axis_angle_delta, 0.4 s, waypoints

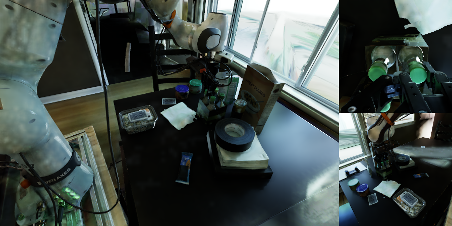R 668 99 160, -1 -4 -100, 22 97 -4, 27. Camera 152 -407 626, 38 66 -65, 86 -51 -1

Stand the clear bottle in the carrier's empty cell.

position: 0.1 0.3 -0.3; rotation: 0.95 -0.30 0.10 2.4; gripper: 0.0
